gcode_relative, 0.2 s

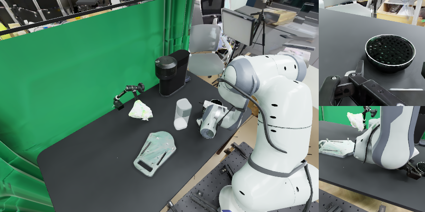R 436 -389 39, 42 -83 -37, -89 -45 -1, 83. Camera 113 345 879, 52 -39 -76, -60 -80 0

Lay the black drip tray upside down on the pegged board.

G91 G1 X5.0 Y-9.3 Z-0.5 A0.0 B0.0 C0.0 S83.0
